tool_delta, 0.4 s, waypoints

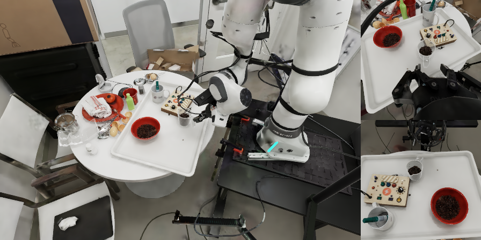R 98 752 678, -44 79 43, 70 0 71, 66. Camera 879, 0 75 66, 100 0 0

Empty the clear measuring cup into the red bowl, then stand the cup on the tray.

R503496503501500498499
